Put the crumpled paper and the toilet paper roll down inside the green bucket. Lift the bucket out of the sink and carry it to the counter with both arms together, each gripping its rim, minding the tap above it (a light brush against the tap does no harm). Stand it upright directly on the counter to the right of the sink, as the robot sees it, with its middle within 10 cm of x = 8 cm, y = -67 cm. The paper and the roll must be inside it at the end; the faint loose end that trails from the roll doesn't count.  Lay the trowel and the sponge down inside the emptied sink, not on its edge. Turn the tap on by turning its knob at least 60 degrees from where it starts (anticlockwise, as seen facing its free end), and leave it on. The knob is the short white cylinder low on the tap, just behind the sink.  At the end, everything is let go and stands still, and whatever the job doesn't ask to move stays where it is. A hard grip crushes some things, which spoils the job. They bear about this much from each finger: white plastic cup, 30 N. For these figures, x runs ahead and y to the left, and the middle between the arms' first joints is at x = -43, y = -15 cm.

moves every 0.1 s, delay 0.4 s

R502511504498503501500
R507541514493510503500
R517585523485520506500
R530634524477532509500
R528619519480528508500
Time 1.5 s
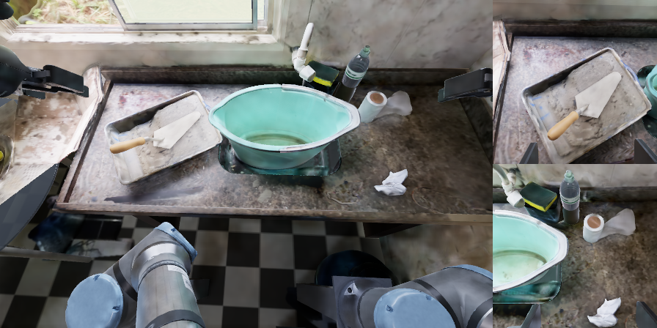C565 R596586322501587549600500498087 L411589330504588547600497499088

R539648506476536510500
R531612499482527508500
R538634483479534509500
R529602483484526507500
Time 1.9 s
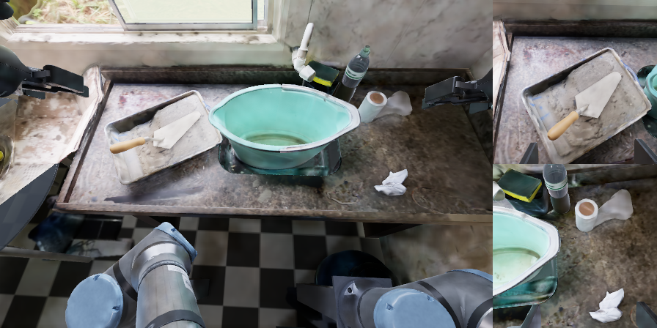C565 R600603327504592539599503484087 L411589330504588547600497499088

R533617468481531508500
R532616458481532508500
R525592463484526506500
R520574465487521505500
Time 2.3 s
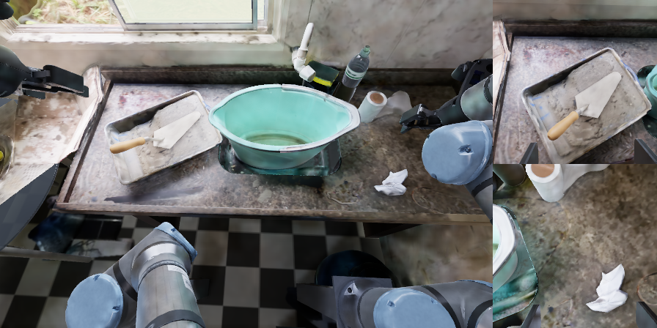C565 R607630328505597524592505461087 L411589330504588547600497499088

R512547476492514503500
R507528485495508502500
R503515491497504501500
R502507496
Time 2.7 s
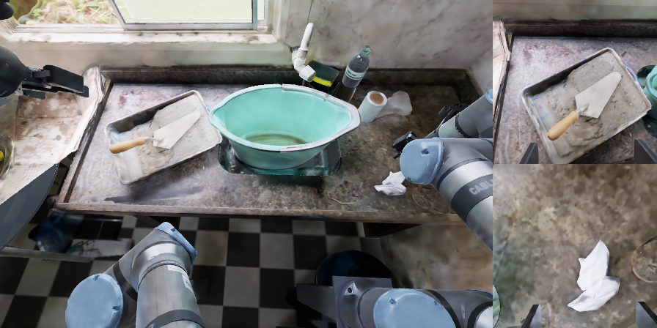C565 R615660320502600506578502437087 L411589330504588547600497499088

R501503498
R500502499
hold
hold
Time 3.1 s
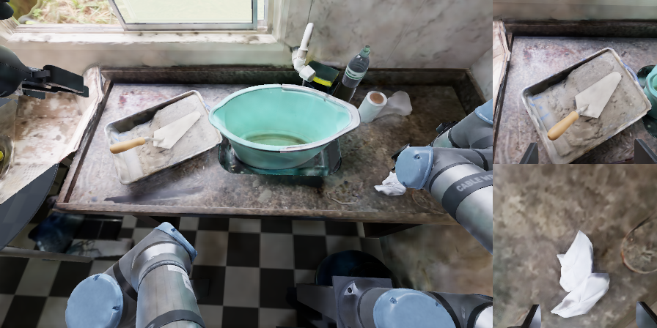C565 R618668315501600500572500431087 L411589330504588547600497499088

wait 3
R500505501
R501511501
R501517501
R502521501
R502522501
R502522501
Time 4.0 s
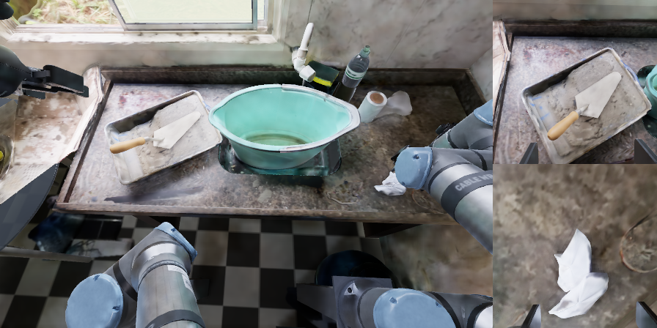C565 R618669315500600499572499430087 L411589330504588547600497499088

R502521501
R501517501
R501515500
R501514500
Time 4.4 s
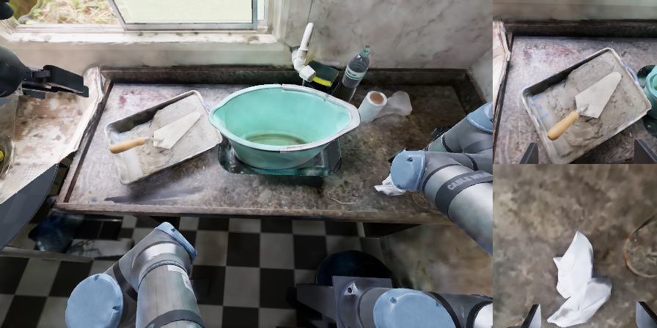C565 R618674315500600500572499430087 L411589330504588547600497499088

R501513500
R501513500
R500512500
R500511500
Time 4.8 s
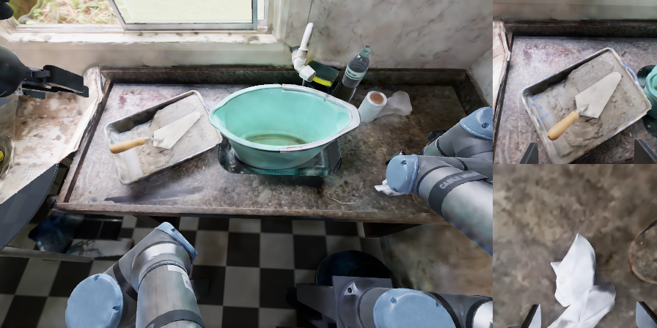C565 R618678316500600500572499430087 L411589330504588547600497499088

R500510500
R500510500
R500509500
R500508500
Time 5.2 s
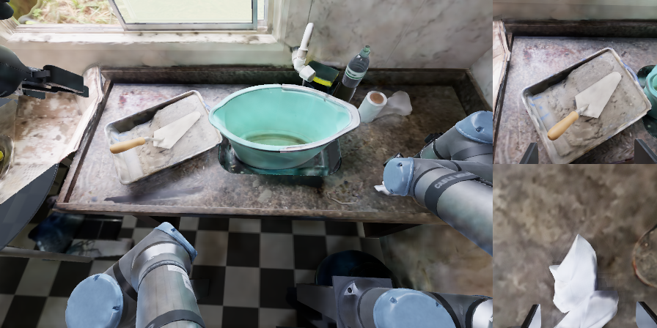C565 R618681316500600500572499430087 L411589330504588547600497499088

R500507500
R500506500
R500505500
R500505500
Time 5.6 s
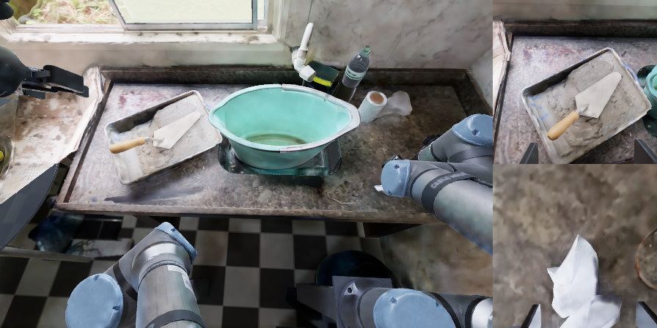C565 R618684316500600500572499430087 L411589330504588547600497499088

R500505500
R500505500
R500504500
R500504500
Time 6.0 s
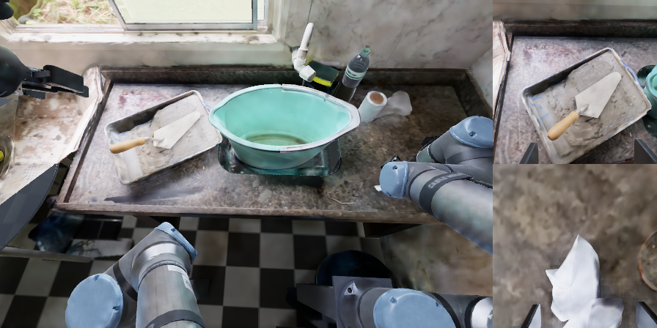C565 R618685316500600500572499430087 L411589330504588547600497499088

R500504500
R500504500
R500504500
R500504500
